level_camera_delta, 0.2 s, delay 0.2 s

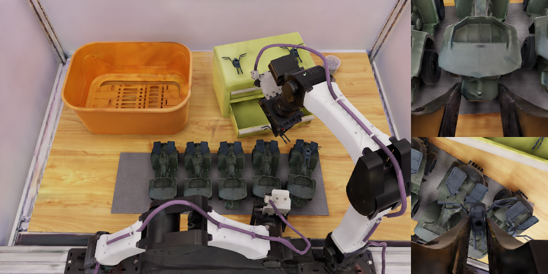R 191 808 505, -15 95 26, 87 0 49, 17. L 157 929 335, 6 28 96, 100 1 -7, 42. Camera 969, -1 86 51, 100 1 0

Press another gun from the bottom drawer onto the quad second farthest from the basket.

R490511478494550496483 L500500500500500500486
